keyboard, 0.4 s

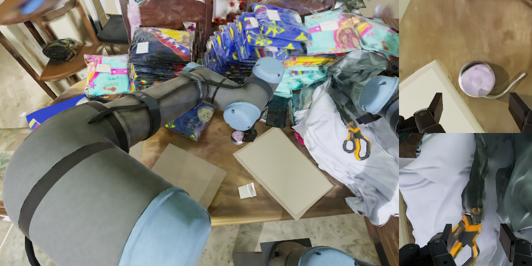R 566 562 383, 3 97 23, 87 -14 47, 56. L 186 685 392, 0 100 0, -7 0 100, 75. Camera 766, 3 87 48, 100 -4 0

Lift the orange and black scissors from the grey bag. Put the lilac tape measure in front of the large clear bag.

R> d1 f40 w11 k1 e1 l2 L> a8 f34 w5 q3
